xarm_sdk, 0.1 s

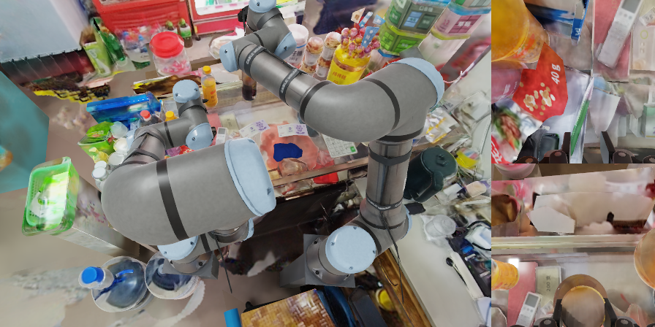R 705 77 262, 32 11 -94, 31 -95 0, 39. L 376 245 119, 3 1 -100, 36 -93 0, 32. Camera -147 47 994, 46 2 -89, 7 -100 1
right.set_servo_cartesian([704.8, 77.1, 261.9, -179.8, -19.7, 18.0])
right.set_gripper_position(377)
left.set_servo_cartesian([375.6, 245.3, 118.6, 179.7, -1.7, 21.2])
left.set_gripper_position(306)

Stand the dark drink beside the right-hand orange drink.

right.set_servo_cartesian([726.4, 149.0, 240.0, -180.0, -20.2, 18.8])
right.set_gripper_position(0)
left.set_servo_cartesian([350.2, 244.4, 81.0, 179.9, 0.0, 22.8])
left.set_gripper_position(295)
